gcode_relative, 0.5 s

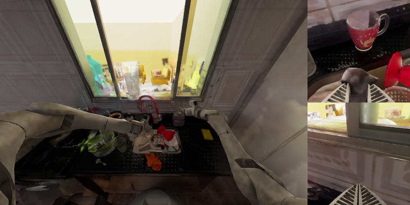R 766 -251 210, 84 34 -43, 38 -93 0, 0. L 614 74 106, 66 -18 -73, -32 -94 -6, 26. Base. Camera 59 26 743, 84 0 -55, 0 -100 0

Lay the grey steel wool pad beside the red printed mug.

T2 G91 G1 X98.8 Y16.1 Z-29.6 A-2.3 B-3.3 C11.2 S23.1
